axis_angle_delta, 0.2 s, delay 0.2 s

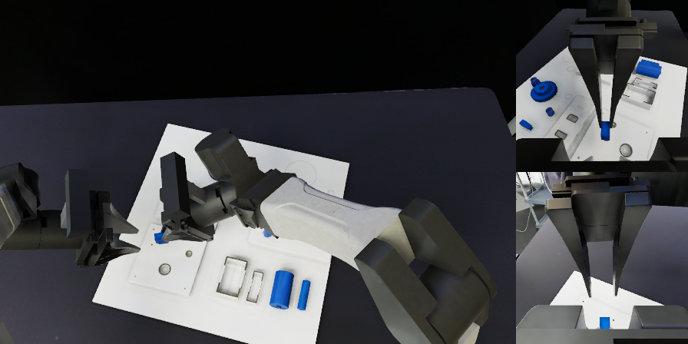R 310 129 86, -6 88 -47, 100 7 1, 9. L 304 188 90, 12 -87 -48, -99 -13 -2, 30. Camera 2 10 820, 49 -5 -87, -9 -100 0

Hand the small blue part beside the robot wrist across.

right position: -0.1 0.2 0.3; rotation: 0.43 -0.32 0.85 1.1; gripper: 0.0
left position: 0.0 0.0 0.0; rotation: 0.22 -0.98 -0.01 0.1; gripper: 3.0
